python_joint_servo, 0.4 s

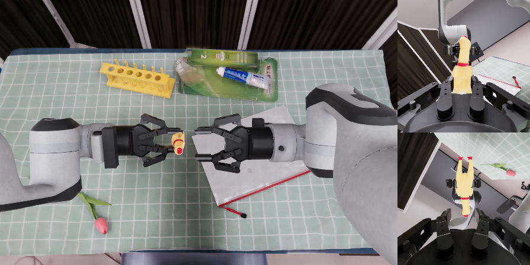R joints 34 18 -36 -136 90 78 -50, 439 1 252, -10 100 1, -82 -8 -56, 50. L joints 23 21 -14 -137 -83 93 145, 462 66 201, 8 -100 -1, -83 -7 -55, 32. Camera 236 -8 845, 36 3 -93, 7 -100 0
right.servo_j([0.591, 0.309, -0.623, -2.373, 1.568, 1.359, -0.875])
right.gripper.move(0.050)
left.servo_j([0.398, 0.359, -0.242, -2.391, -1.456, 1.621, 2.534])
left.gripper.move(0.032)

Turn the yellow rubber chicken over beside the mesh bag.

right.servo_j([0.591, 0.307, -0.622, -2.373, 1.569, 1.363, -0.872])
left.servo_j([0.399, 0.353, -0.243, -2.391, -1.460, 1.620, 2.538])
left.gripper.move(0.000)
